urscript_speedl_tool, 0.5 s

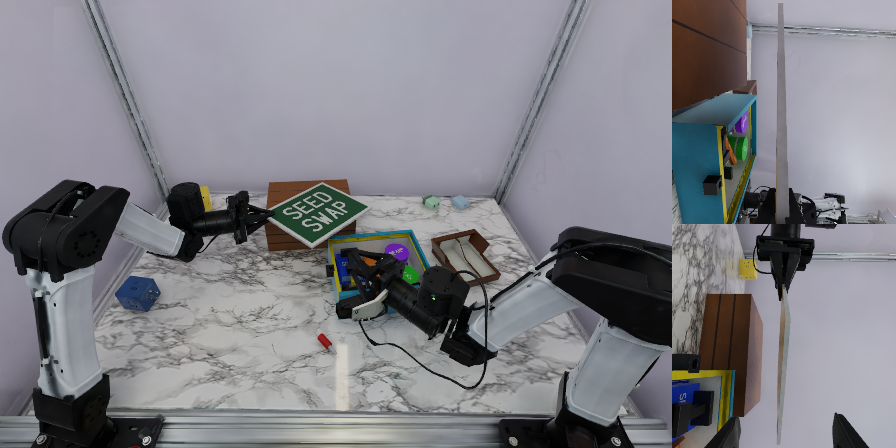R 50 485 446, -71 0 70, 0 -100 0, 52. L -152 487 609, 96 3 29, 1 -100 6, 6. Camera 658, 1 64 76, 100 -1 0

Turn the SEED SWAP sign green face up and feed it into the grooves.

speedl(in_tool([0.000, 0.000, 0.000, 0.00, 0.00, 0.00]), a=5) # right
rq_move(114) # right
speedl(in_tool([0.002, -0.021, 0.003, 0.01, -0.02, -0.01]), a=5) # left
rq_move(255) # left
